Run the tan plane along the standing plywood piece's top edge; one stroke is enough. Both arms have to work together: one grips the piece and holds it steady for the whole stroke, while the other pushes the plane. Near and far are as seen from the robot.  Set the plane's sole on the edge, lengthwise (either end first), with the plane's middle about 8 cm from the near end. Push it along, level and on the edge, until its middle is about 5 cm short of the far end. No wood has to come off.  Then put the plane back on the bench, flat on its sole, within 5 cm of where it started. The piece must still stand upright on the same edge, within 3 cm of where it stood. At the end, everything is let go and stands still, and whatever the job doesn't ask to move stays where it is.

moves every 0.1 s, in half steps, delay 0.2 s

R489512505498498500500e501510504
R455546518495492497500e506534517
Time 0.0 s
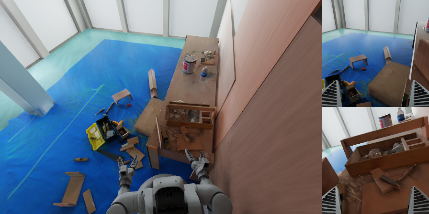C550 R563780368491538592596529498119e544733211 L433778356490537592599499512119e449724193

R410586536492484493500e512564534
R370608553491476488500e517588551
R346608562491470479500e521600567
R342594565496466470500e523598577
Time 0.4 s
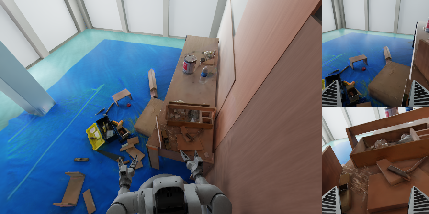C550 R547795373484544589597524505119e545741216 L433778356490537592599499512119e449724193

R362574561499466467500e523588579
R397550551503474469500e519568569
R441526538503484477500e512542546
R478508519502492489500e505520523
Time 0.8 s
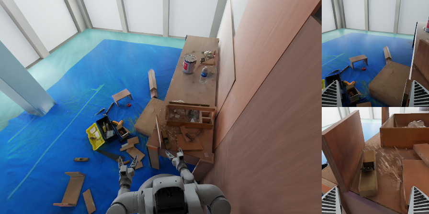C550 R517812384475550583596502527119e549756229 L433778356490537592599499512119e449724193

R497500507
hold
hold
hold
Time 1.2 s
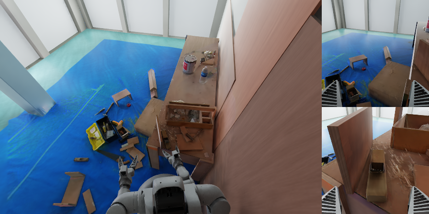C550 R516812386475551582596500529119e550759232 L433778356490537592599499512119e449724193

R501514512506502501460
R499524523513504503460
R496532529518506506471
R494530530518506506500
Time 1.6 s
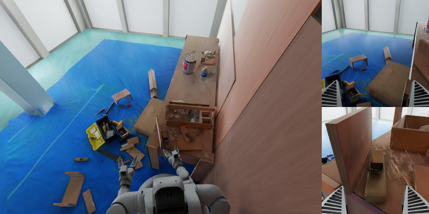C550 R516815389476545586596499528074e550760233 L433778356490537592599499512119e449724193

R495526526513504505500
R496518521509502504500
R496514519
R497512515
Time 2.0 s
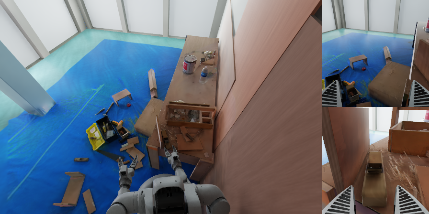C550 R515821393476538590597499526070e549762236 L433778356490537592599499512119e449724193

R498506511
R500504508
R498504509
R498506511
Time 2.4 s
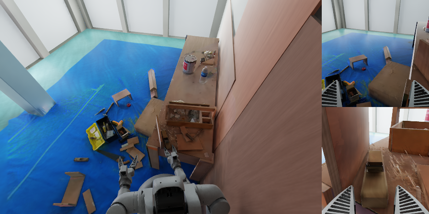C550 R514823394476537590597499526070e549763238 L433778356490537592599499512119e449724193

R498506511
R498506509
R500504508
R501500506e509504504
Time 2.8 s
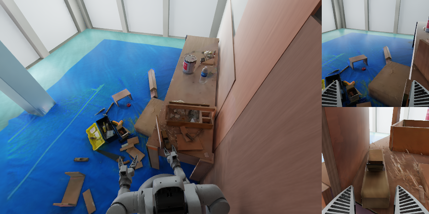C550 R513824396476537590597499526070e549764240 L433778356490537592599499512119e449724193

R503498503e509504502
hold
R496498501
R496498501
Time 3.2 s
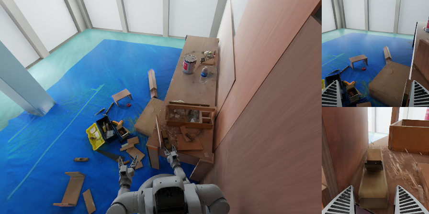C550 R514824396477537590597499526070e550764240 L433778356490537592599499512119e449724193

hold
hold
hold
R500500500502502500460
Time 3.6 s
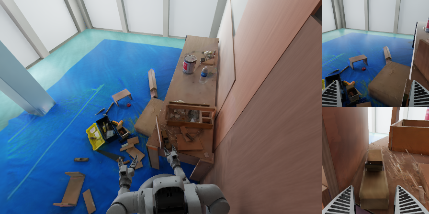C550 R514824396477537590597499525070e549764240 L433778356490537592599499512119e449724193

R500500500502502500460
R500500500500500500460
R500500500500500500460
R500500500500500500460
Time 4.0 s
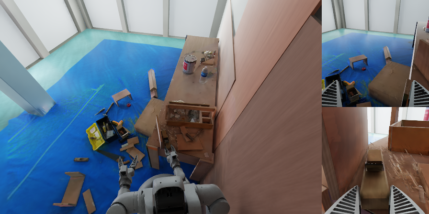C550 R514824396477537590597499525051e549764240 L433778356490537592599499512119e449724193

R500470500 L519518514504504501500
R500442500500502500490 L539538526508508500500
R498424500502504500490 L547546535512510499489
R500426498 L545544537513510501489
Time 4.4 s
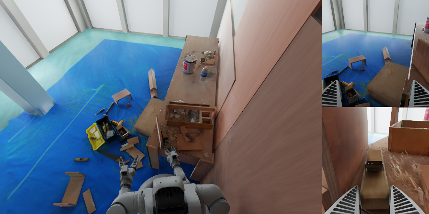C550 R513817396478537590597499524051e548763238 L438783359493534594600498508116e448729196

R500426500500506500490 L547544537513512501495
R500450500 L532526526508508500500
R502448500e503496493 L532526526508508500493
R502438500500504500490e505498493 L542536532510510500493
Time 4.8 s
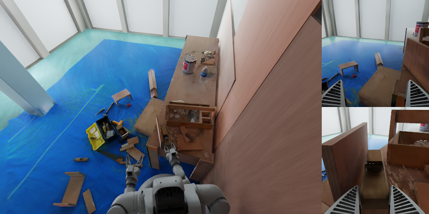C550 R512806396480537591598500522051e547761236 L445790364498528596600498502107e446738200

R498422502502506500490 L549546536511510502500
R502448502 L533528528509506502500
R503446503 L530526526508506500494
R500436502500504500490 L539536530510508500494
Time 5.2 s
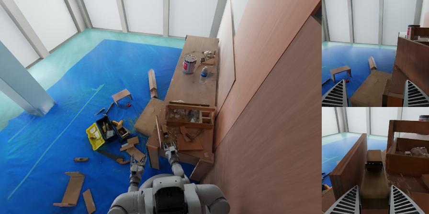C550 R512795396482537591598499520051e546760235 L453798369504522597600498497099e445747207

R498420502502506502490 L549544536513510501500
R503446503502506502490 L535526527508508500500
R487464499e502506508 L538520524506504501492
R485482497e515512511 L528512514504500501492e506518519
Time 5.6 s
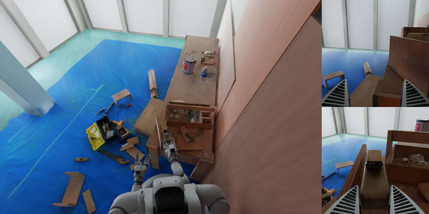C550 R511783395485537592599500517051e544760235 L461805375509516598600499491091e445755214

R472476496 L534520517504498501500
R465472491502502500490 L546526523506500501500
R474476493 L537520521
R478492495 L539514518504494499493
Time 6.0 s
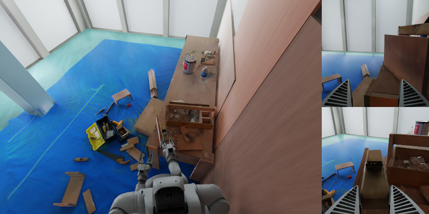C550 R505779394485536592599500516051e545761236 L469810378509513599600499491084e447759219

R485498497e508510510 L529508510504494499493e529514518
R476498495e506510511 L542510513504492499500
R468498493 L551516518504488501500
R472498494 L546510514502492500500
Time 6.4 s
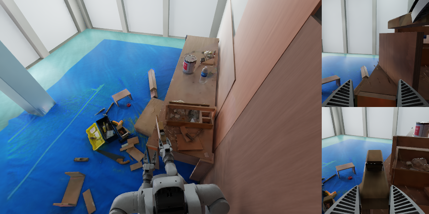C550 R502779393486537592599499515051e544760236 L475812380505511599600500495076e451762224

R494494501e497502505 L514502507502496500494e495510515
R503494503 L528504506500492500494
R498496500e501502504 L528508504500494500500e500512520
R498496500 L541506508500490498500
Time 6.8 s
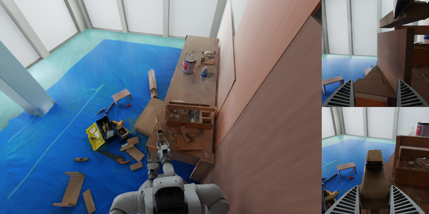C550 R498779392486537592599499516051e544761237 L482814382500510599600500500070e456765228

R498496500e501502504 L519506504500492500500e499512523
L534502507502492500500e506514529
Re499502504 L513504505500494502500e491512524
L528502506500494500500
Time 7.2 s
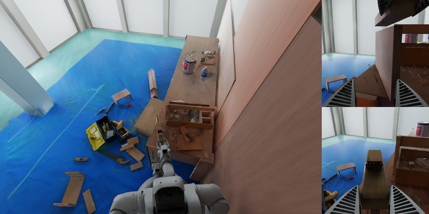C550 R498779392486536592599499516051e544761237 L489815383493510599600499507070e458767233

L515504505
L526504505500494500495
L521502504500494500496e504512528
L526500505502494500500e501512531
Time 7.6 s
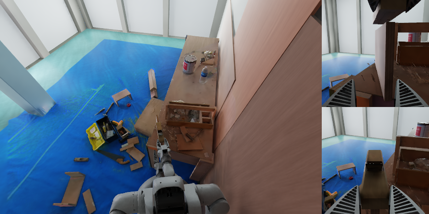C550 R498779392486536592599499516051e545761237 L493816383489510599599499511066e459769238

L513504505
L515502505500496500500
L513498503
Re506506509 L513498503e495508522
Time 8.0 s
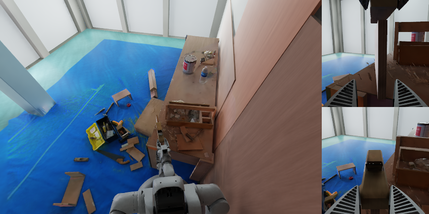C550 R498779392486536592599499516051e545761237 L496817384486510599599499514065e460771242

Re506508509 L513500503500498500500e489510525
L509504504500496502500
L507504503
L505498503
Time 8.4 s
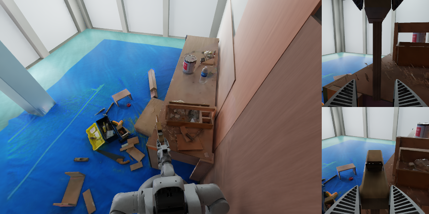C550 R498779392486536592599500516051e546762238 L498817384484510598599500516065e460772244

L502496502
hold
hold
hold
hold
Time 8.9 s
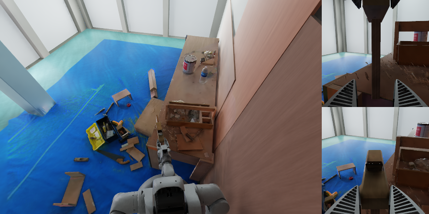C550 R498779392486536592599499516051e546762238 L499817384484510598599500516065e461772245

hold
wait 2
R500504500 L498500519500500500492
R500508500500502498490 L494500538500500500492
R500512502 L488502550500500500485
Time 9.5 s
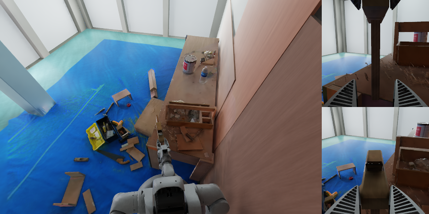C550 R498779392485536592599500516051e546762238 L499816385484509598599500516061e461772247

R500510502 L490504547498500500490
R503506503500502500490 L492504541498500500495e484510540
R504504501 L495502526e482510531
R504504501 L491500523500500502495
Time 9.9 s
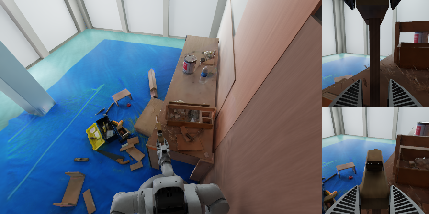C550 R497781392486537592599499515051e545762238 L498816394484510598599499516045e460774252

R502502502 L492504520500500500495
L494506520
R502504500 L495504515
L495504513
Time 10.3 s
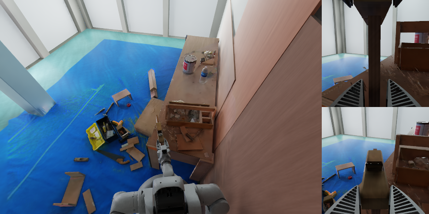C550 R497781392487537592599499515051e545762238 L497816398484509598599500516040e458775256

L494506511e489504517
L496508509e487504517
L495504507498500500461
L497506503498500500461
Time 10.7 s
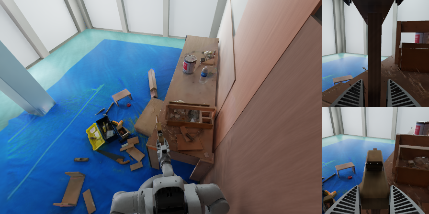C550 R498781392487537592599499514051e545762238 L497816400484509598599499516040e458775258

L498504500500500500479
L498504498500500500479
L500504498498500500479
R502504500 L500504500
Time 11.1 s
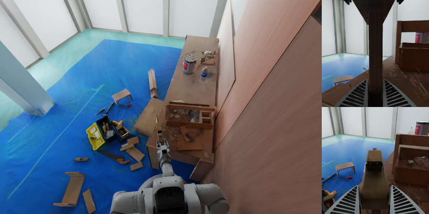C550 R498781392487537592599499514051e545762238 L496816400484509598599499516022e457775259

R500508500498500500490
R498508500
R498506498496500501490
R498504498
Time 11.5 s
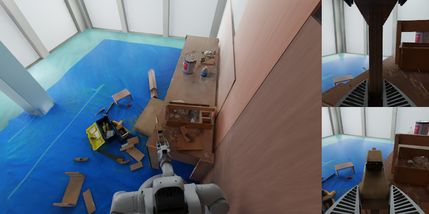C550 R498782392487537592599499514051e545762238 L496816400484510598599500516022e457775259

Re504508509
R496502499e506508509
R496502499
R496502499
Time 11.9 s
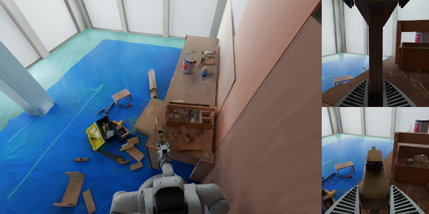C550 R498782392488538592599499514051e545762238 L496816400484510598599500516022e457775259

R496502499
hold
hold
hold
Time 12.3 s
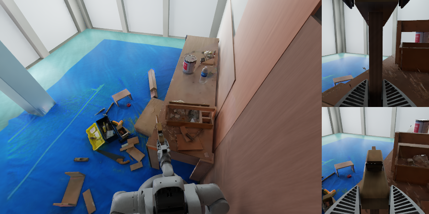C550 R498782392488538592599499514051e545762239 L496816400484510598599500516022e457775259

R497500503
R498500509498500498490
R496500519
R496498529
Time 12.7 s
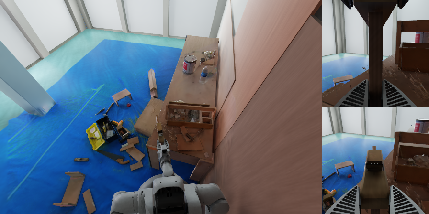C550 R497783393487539591599499514051e544763241 L496816400484510598599500516022e457775259

R499498541498500500490
R498496548
R497494550
R495494550500502500490e484518559
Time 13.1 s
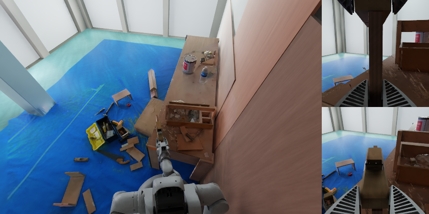C550 R496783400487541590599499515051e540765248 L496816400484510598599500516022e457775259

R497494552e487518562
R499492553
R499492553500502498490
R497492552
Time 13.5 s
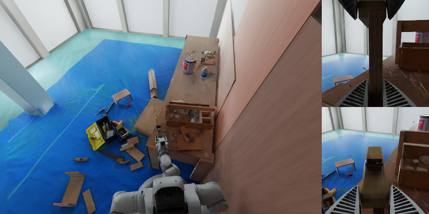C550 R495784409487542590599499514051e537768258 L496816400484510598599500516022e457775259

R495492552
R495492552e495510561
R495492552500500500490e497510562
R501492553
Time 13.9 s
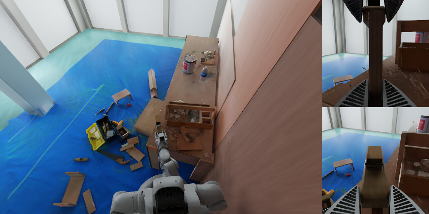C550 R492784418487543589599499515051e534769268 L496816400484510598599500516022e457775259

R500492549500502500490
R497492542
R499492535498502500490e500502545
R500492520e509506533
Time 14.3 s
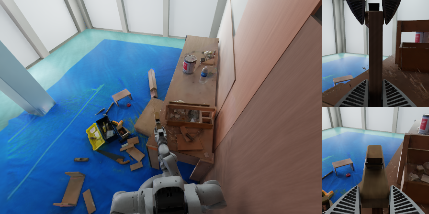C550 R492784425487544589599499514051e533769276 L496816400484510598599500516022e457775259

R506492519
R507494521
R507496521
R504494518500500500490
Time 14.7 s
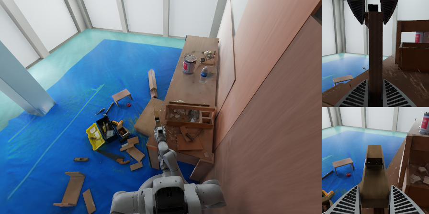C550 R491783429488545588599499514051e533770282 L496816400484510598599500516022e457775259

R501494516e506502527
R503494512e509504523
R509496512498502498490
R507496515
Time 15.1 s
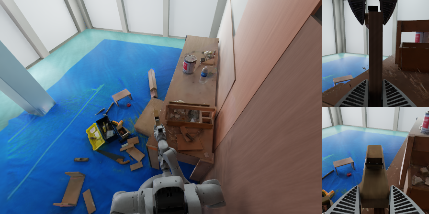C550 R490783431487546588599499515051e533770285 L496816400484510598599500516022e457775259

R505496513498502500490
R506498509
R505498505e507502515
R505498505e507502513
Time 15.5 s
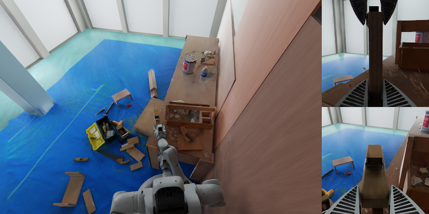C550 R491783432487547587599499515051e533769288 L496816400484510598599500516022e457775259

R507498505
R505498503
R505498503
R504498501
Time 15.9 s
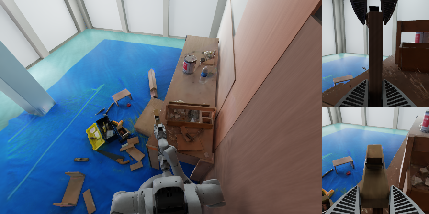C550 R491783433487547587599499515051e533770288 L496816400484510598599500516022e457775259

R504498501
hold
hold
hold
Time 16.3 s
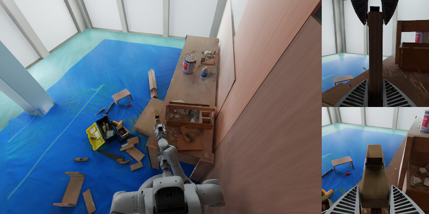C550 R491783433488547587599499514051e534770288 L496816400484510598599500516022e457775259

R509482486
R517464468504498501490
R530478448 L500502500500500500539
R535502437504498499490 L500502500500500500539
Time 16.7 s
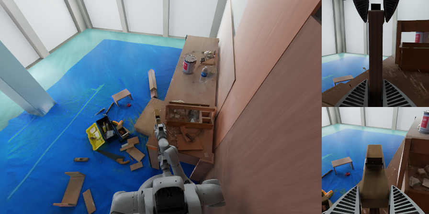C550 R495778429488545588599499514051e536771284 L496816400484510598599500516025e457775259

R538514432e555520435 L500502500500500500533
R527512453 L498498500500500500507
R529508455502498500490 L501498485
R533508446 L503498469
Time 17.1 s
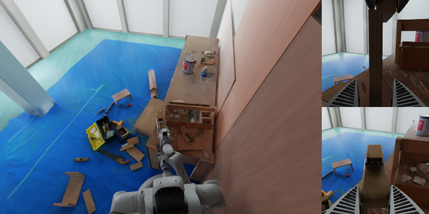C550 R501779420487544589599499515051e543773276 L497817400484510598599500516059e457775258

R539512436502498502490 L507498458
R529510453 L505496468
R524510458 L500496455502500500507
R525508456 L495492438502502500507
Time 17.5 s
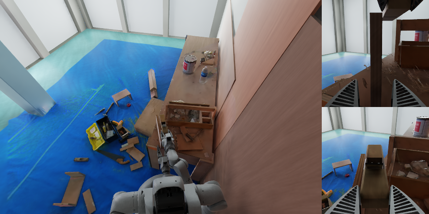C550 R508779409486542590599499515051e552774264 L497817393484511598599500516060e456774253

R527508457502498500490 L495496431
R515506474 L469494452500506500522
R504506489 L444488469500510500522
L431488476500510502512
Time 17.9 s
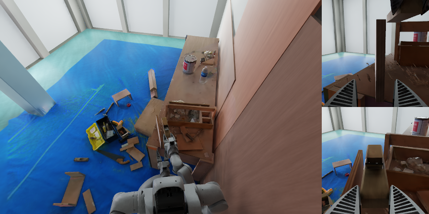C550 R512780403486541590599499516051e557773258 L495816384486510599599499514074e452773246

L438490477500510502524
L441492482500510502522
L450490484500508500513e458478466
L463490488500506500500e469480472
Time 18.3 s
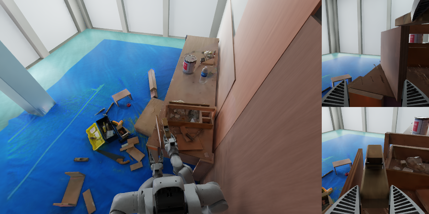C550 R512781403486541590599499516051e558773257 L482814381493510599600499507105e441769237

L477494491
L480494492500504500513
L480492494502504500513
L480492494502504500508
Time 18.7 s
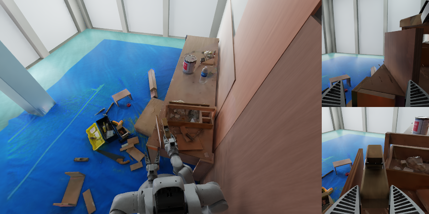C550 R512781403485541590599499516051e558773257 L476813379496511599600499504112e435766233

L485494495
L487494497
L489494498500502500500
L489494498
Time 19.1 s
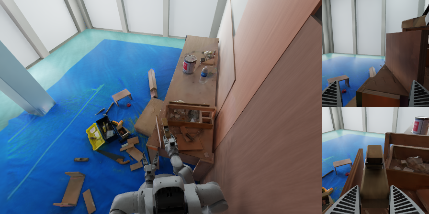C550 R512781403485541590599499516051e558773257 L472813378498510599600499502119e431765232

L489498496
L491498496500502502500
L493496497
L498496498
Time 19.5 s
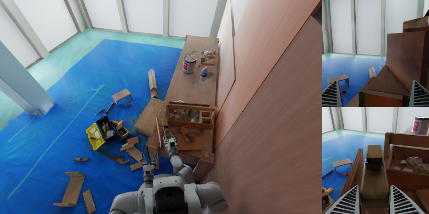C550 R512781403485541590599499516051e558773257 L471812378499510599600500501119e430764232

hold
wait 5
R503508503e495498495
R508528510499502504490e488494484
R518560517497506507490e479488472
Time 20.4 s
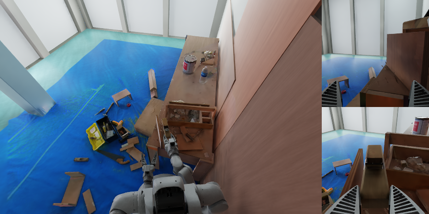C550 R512781403485541590599500517051e557772255 L470812378499510600600500501119e429764231

R524590515497506505490e473482459
R523612503497500503490e467476452
R519624486496496501490e466472448
R509630465495492497490e467470450
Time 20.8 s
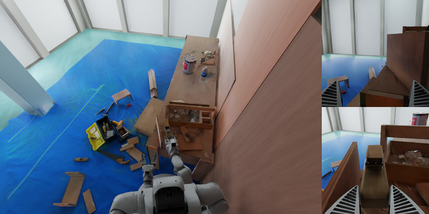C550 R516795407486541590599502515051e554770250 L470812378499510600600500501119e429764231

R500624451495488495490e470472455
R495602448495488497490e476476466
R493566460496492499490e485484479
R498530480e494492491
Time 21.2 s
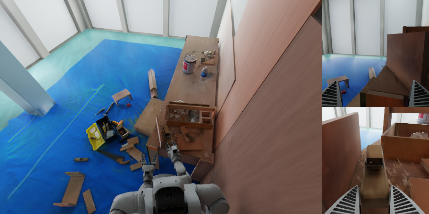C550 R516819398479543588597499523051e548765242 L470812378499510600600500501119e429764231

R501508496
hold
hold
hold
